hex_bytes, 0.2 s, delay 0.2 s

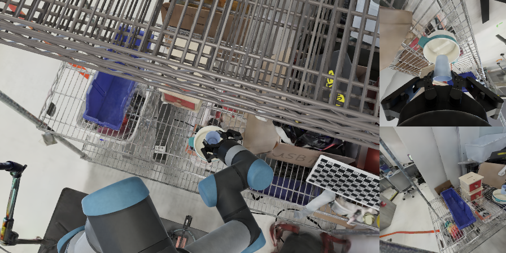R 76 1229 302, -39 75 54, -81 0 -58, 44. Camera 1362, 0 96 27, 100 0 0

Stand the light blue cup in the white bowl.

8B97F38E4800800800F47
